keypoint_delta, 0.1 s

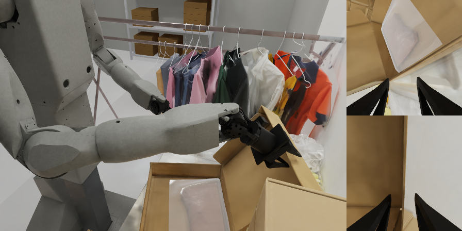R 317 442 440, 83 56 -4, 56 -83 -1, 40. L 25 681 741, 40 62 -68, -53 76 38, 46. Base. Camera 830, 0 56 83, 100 0 0

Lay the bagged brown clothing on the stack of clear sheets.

R500500499502497501497504501 L497485482488516518507519516 B500500500
